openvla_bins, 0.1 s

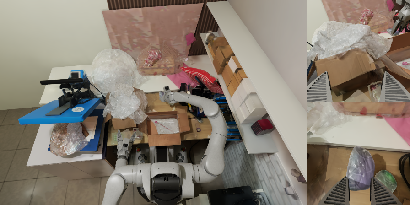R 88 -38 1500, -16 0 99, 97 -17 16, 47. L -208 230 1258, -1 -57 82, 96 21 16, 118. Camera 1359, -3 -56 -83

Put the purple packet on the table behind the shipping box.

128 132 140 128 128 128 94 128 128 128 128 128 128 252
